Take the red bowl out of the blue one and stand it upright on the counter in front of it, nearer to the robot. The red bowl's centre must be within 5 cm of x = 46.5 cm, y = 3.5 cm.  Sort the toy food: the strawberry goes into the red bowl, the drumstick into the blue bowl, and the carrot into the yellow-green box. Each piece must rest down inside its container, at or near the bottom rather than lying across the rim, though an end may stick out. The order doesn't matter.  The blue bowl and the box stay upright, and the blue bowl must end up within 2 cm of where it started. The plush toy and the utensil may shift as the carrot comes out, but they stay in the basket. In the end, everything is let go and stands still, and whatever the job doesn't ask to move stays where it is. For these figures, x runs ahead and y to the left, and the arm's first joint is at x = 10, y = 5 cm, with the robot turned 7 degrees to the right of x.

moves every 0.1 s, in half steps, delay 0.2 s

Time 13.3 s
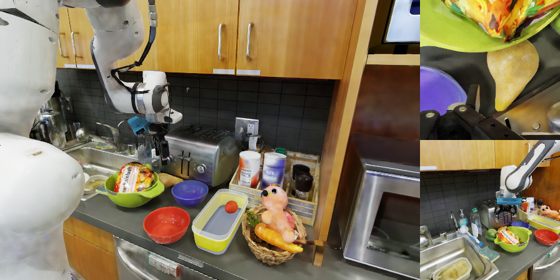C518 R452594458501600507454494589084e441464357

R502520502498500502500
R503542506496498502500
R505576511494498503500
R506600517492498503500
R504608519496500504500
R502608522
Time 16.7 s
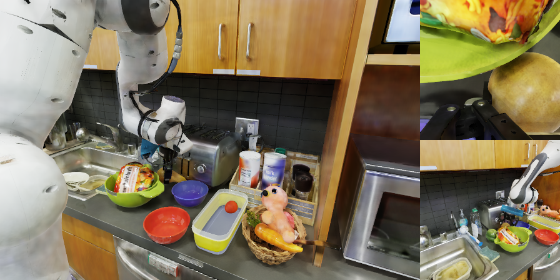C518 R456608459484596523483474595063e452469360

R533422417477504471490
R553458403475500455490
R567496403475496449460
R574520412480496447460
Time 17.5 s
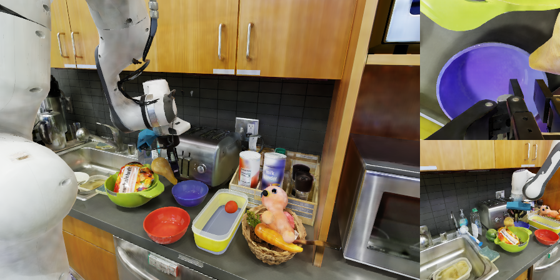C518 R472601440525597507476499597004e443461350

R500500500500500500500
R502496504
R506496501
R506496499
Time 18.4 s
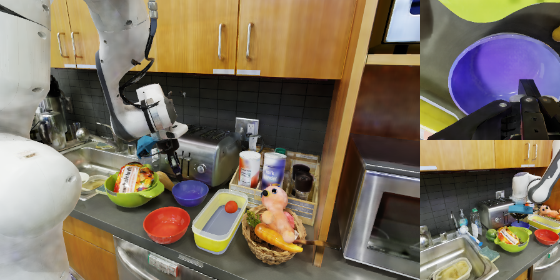C518 R473602440526596507476499597000e442461350

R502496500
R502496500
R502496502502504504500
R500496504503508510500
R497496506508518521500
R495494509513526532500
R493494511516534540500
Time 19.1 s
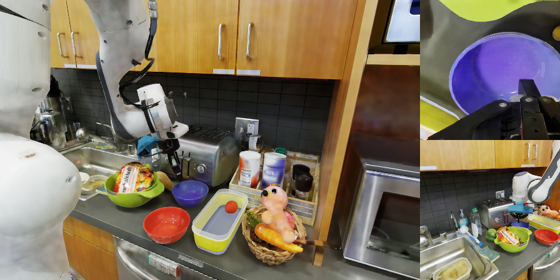C518 R473602440522597508481497598000e443461350

R491496511519540546500
R487496511521544551514
R485498510521544551508
R485500510521546551514
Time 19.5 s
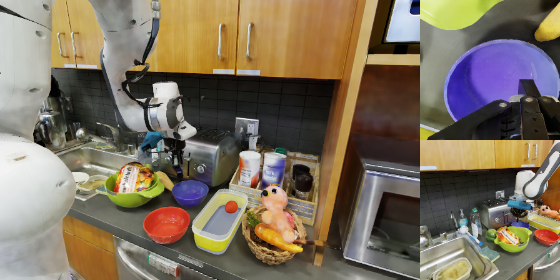C518 R472601442505599513500487599002e445461349

R485502512523546551505
R484502514522546553515
R484504514522546553508
R486504515519542548514
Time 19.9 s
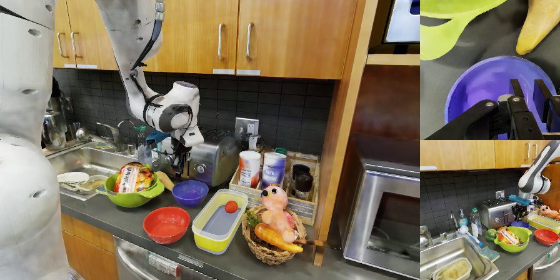C518 R471600443482595526531480593022e449461347

R484502516517536544507
R482500516514528536514
R482496520513522532508
R484494520509514525512
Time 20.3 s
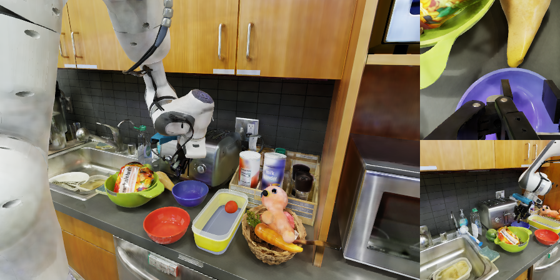C518 R471600444471588538551481584038e452462347

R484494520508510521506
R486494519506508517508
R486494517507506513500
R488494515507504511500
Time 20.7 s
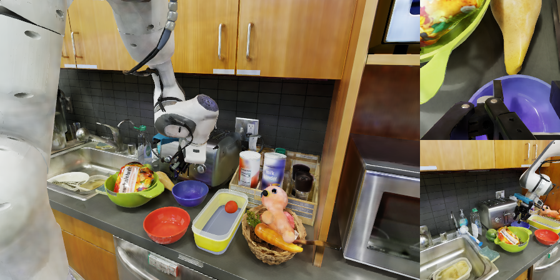C518 R470600444468586541556483581047e454463346

R488494515505504511500
R491496513505502511500
R493496511503502508500
R497498508504502504500
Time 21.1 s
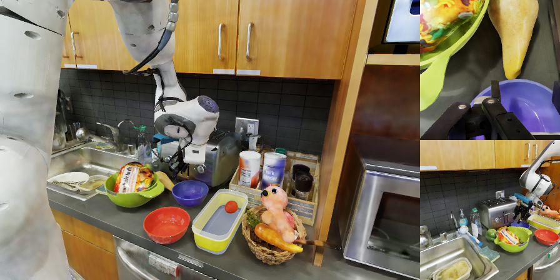C518 R469600445466584542558483580050e454463346

R497500506
hold
hold
hold
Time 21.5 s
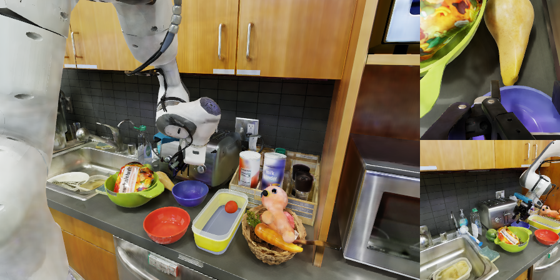C518 R468600446465583544559483579050e456463346

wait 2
R495516508
R488534517
R479554530498504498500
R474572539498504496500
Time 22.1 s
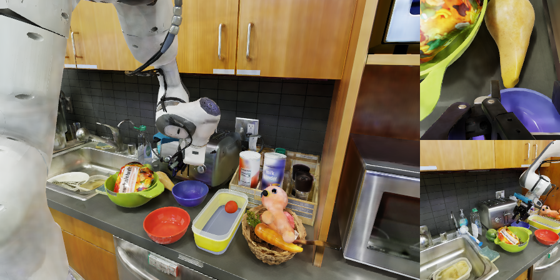C518 R468600447464582544558483579050e457464348

R471576543
R473574541
R480568538
R486562537
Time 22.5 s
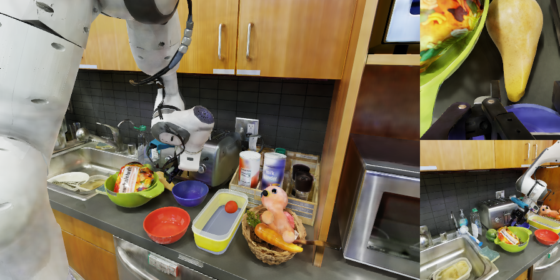C518 R463609451465583543559484579050e462469353

R488554533
R489550529
R491540523
R494532519
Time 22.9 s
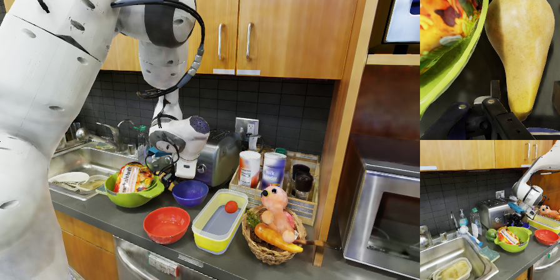C518 R460617455465583544559484579050e467475359

R498522514
R501514510
R501508506
R502506504
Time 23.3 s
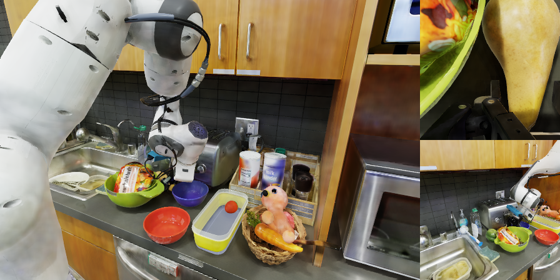C518 R459620457464582544560484579050e469479361

R502506502
R500506502
R500504500498500498460
R502502500498500500460
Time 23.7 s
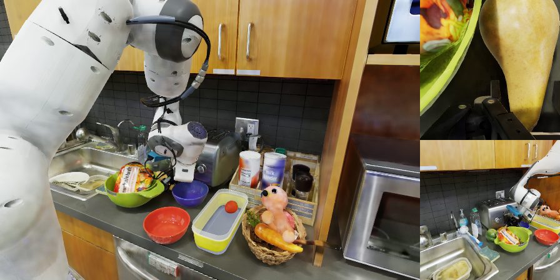C518 R459621457466583544560483578050e469479362

R504502498500502500460
R506502497498502500461
R504502496498502500461
R504502496498500500461
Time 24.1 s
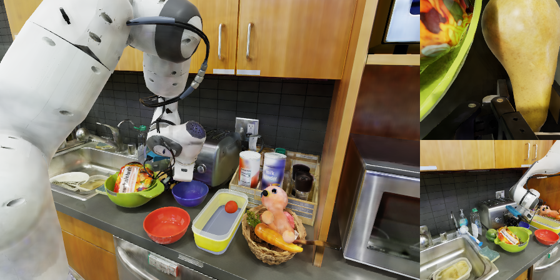C518 R459621458466583544560483578039e468479362

R503496494499504508490
R501492492500508516490
R497484492501512528490
R495478491504514537490
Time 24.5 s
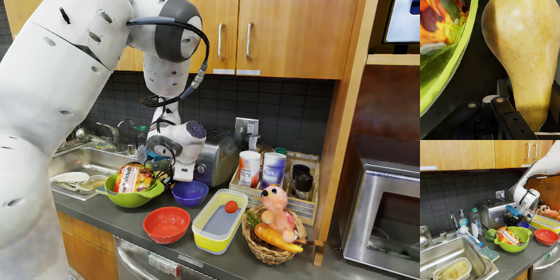C518 R460621458466583544561483578039e469479362

R495470493506514541490
R492462495506514539490
R486454498506514537490
R482446500506514537490
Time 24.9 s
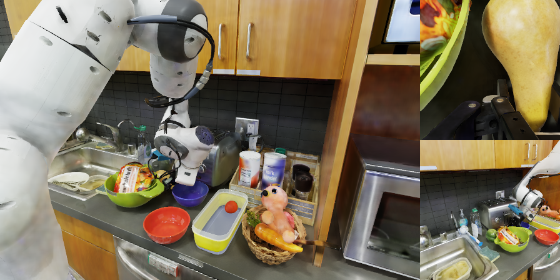C518 R461619456457577548568493573038e472479359

R478436498502514534490
R479428494501514530490
R483416486496512522490
R485408476492510515490
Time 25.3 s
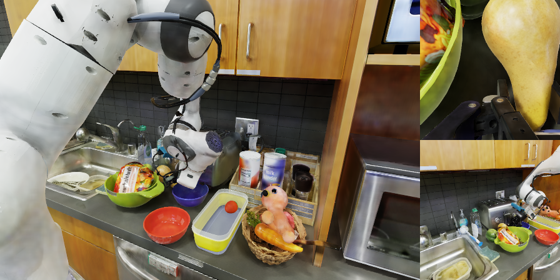C518 R460614456449568553574504567038e473477355

R498408464484506500490
R509410455479500490490
R530422447473494475490
R543436436468488466490
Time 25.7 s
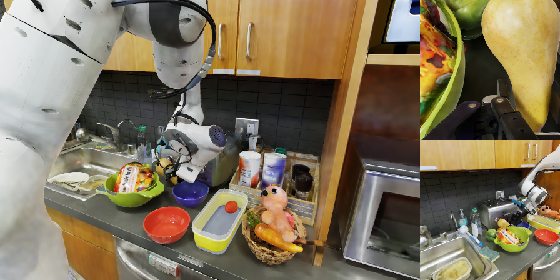C518 R463605454451571551577507564038e467471351

R556458428464484458490
R563472424461484453490
R569482425463484454490
R570490427465484456490
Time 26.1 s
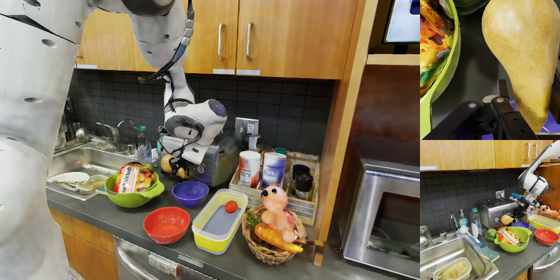C518 R471600449463585537573502568038e459465348

R564494435468486458490
R557498440470486460490
R542498450475488469490
R531496459481492476490
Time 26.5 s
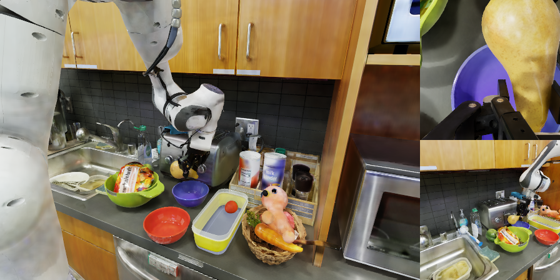C518 R484600441482596519567497574038e454463348

R518494468486494482490
R513492471487496487490
R505490476491498491490
R500490480493498493490
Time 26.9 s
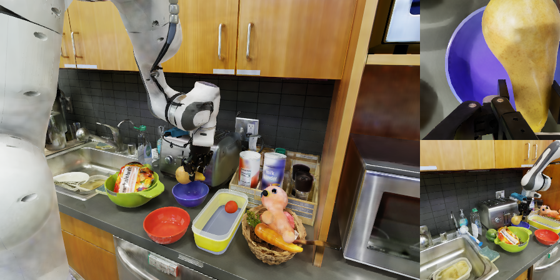C518 R488600438490599514564496576038e453463348

R498490482494498495490
R498490482494500497490
R496492481494500497490
R496492481494500497490
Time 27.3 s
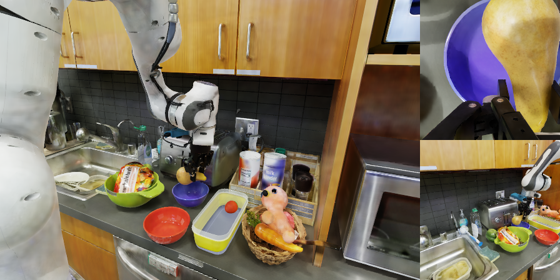C518 R488600438491599513564496577038e452463348

R496492481
R496494485
R495496489
R497498494
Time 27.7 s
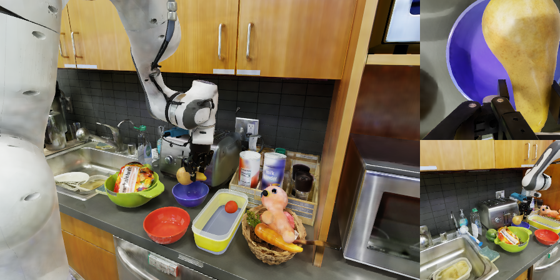C518 R488599436492599511564497577038e451462347

hold
hold
hold
hold
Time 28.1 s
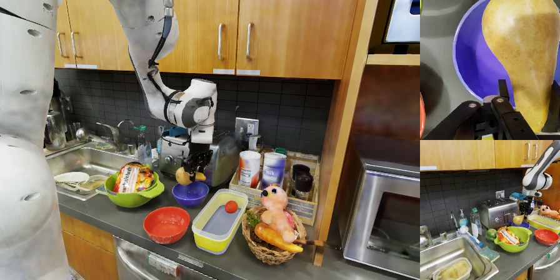C518 R488599435492599510564497577038e451462347

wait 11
R504516502506496505490
R504528502509490507490
R506548505517484512490
R507564507522480517490
R508568505521482514490
R508564505517484512490
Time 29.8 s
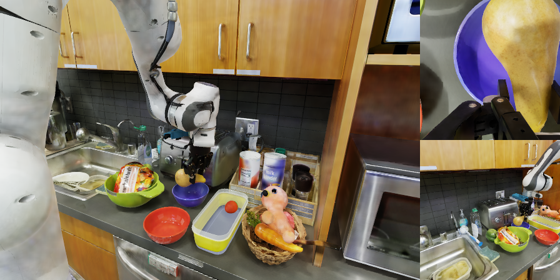C518 R487603435487598514560497580038e454463348

R505554509513490508490
R503544512510494503490
R502532516508498501490
R502524514508498501490
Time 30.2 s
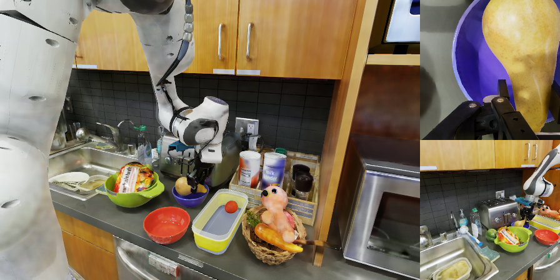C518 R488612434481597517555496583038e461467350

R505516513506498499490
R505510511506498499490
R507506511
R507504509
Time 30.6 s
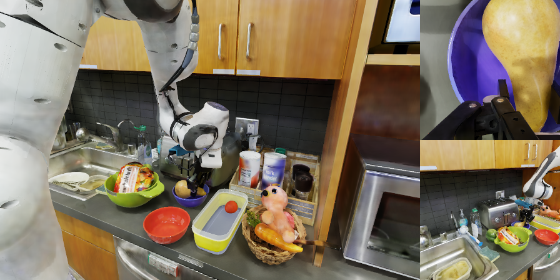C518 R488614435480596518555496584038e463469351

R505504509506500499514
R505504509506500499511
R506484505504500500511
R506464499502500500505
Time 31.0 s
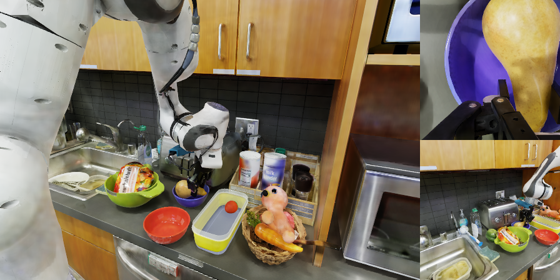C518 R488614435481596519555494583043e463469351

R509438493500494498500
R510418485500486498500
R511404477498468496500
R513398471497454494500
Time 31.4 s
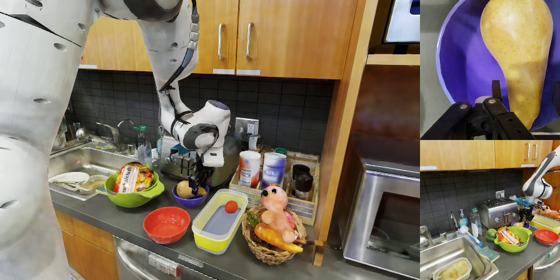C518 R490610437482596521553492585049e461467350

R520404466497442490500
R526414463495434487500
R533438457496430485500
R535456458496428485500
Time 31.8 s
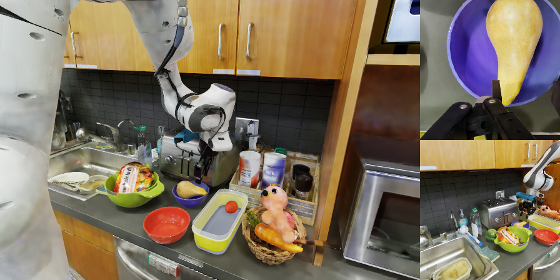C518 R493597436481597518529489595049e457463345

R539476456494426485500
R541488456494426485500
R545498457494426485500
R549502457494426485500
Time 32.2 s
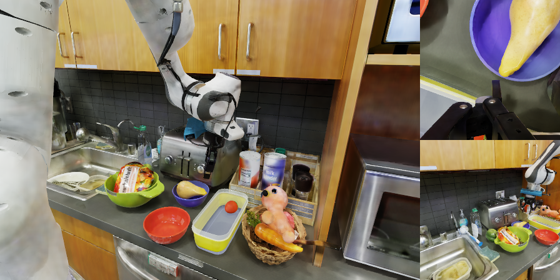C518 R498593432483598511492487599049e455462343

R551508459494426485500
R553510460494426485500
R555512460494428485500
R557512460494428485500
